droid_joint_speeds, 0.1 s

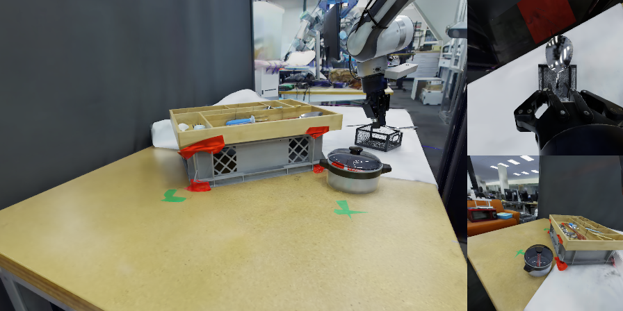R joints -25 49 -14 -84 0 124 -23, 524 -429 77, -22 -6 -97, 22 97 -11, 34. Camera 322 575 315, 61 -71 -35, -77 -64 -4

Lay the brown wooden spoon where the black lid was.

[0.04, -0.25, -0.02, -0.06, -0.04, -0.17, -0.08, 0.62]
